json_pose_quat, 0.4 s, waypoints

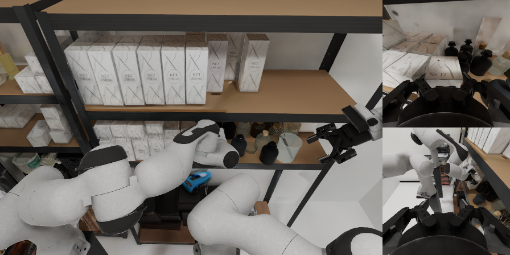R 180 -621 321, -1 77 -64, 100 0 -1, 85. L 465 -276 94, 84 21 -50, 24 -97 -1, 85. Camera -326 -200 869, 75 1 -66, 1 -100 0
{"right": {"position": [0.180, -0.621, 0.321], "rotation": [0.303, -0.641, -0.640, -0.297], "gripper": 0.085}, "left": {"position": [0.465, -0.276, 0.094], "rotation": [0.064, -0.860, -0.101, -0.496], "gripper": 0.085}}

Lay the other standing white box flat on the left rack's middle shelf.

{"right": {"rotation": [0.303, -0.641, -0.640, -0.296]}, "left": {"position": [0.463, -0.278, 0.090], "rotation": [0.063, -0.868, -0.113, -0.479]}}
